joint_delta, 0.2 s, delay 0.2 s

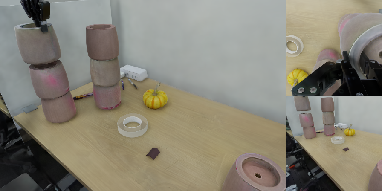R joints 9 -6 28 -99 2 95 33, 419 329 414, 1 0 -100, -5 100 -1, 23. Camera 76 -368 556, 69 50 -52, 59 -81 0

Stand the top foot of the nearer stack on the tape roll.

R487454444476518481431477
